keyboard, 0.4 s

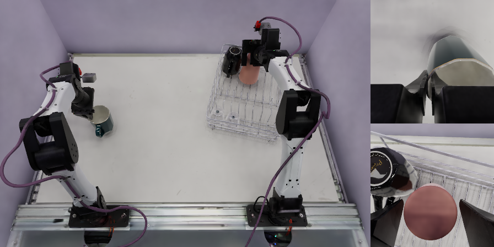R 293 833 777, -4 63 77, 100 1 4, 83. L -363 872 523, -1 95 31, 100 1 1, 5. Camera 968, 0 87 49, 100 -1 0

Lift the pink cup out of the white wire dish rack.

R> x52 L> z45
